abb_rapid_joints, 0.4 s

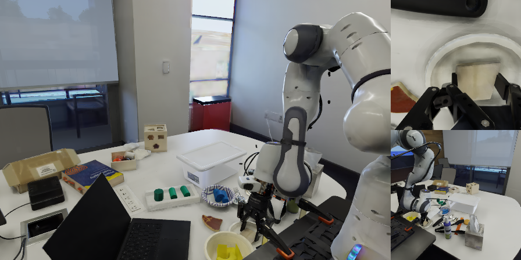R joints -29 51 4 -145 -46 192 -76, 329 -11 17, -2 23 -97, -100 -6 0, 57. Camera -87 588 664, 73 -59 -34, -61 -79 3
MoveAbsJ [-28.6,50.8,4.2,-144.8,-46.0,192.4,-75.6], vmax, fine, tool0;
g_MoveTo 57.3;

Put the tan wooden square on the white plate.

MoveAbsJ [-28.6,50.5,4.2,-144.9,-46.0,192.1,-75.5], vmax, fine, tool0;
g_MoveTo 17.5;
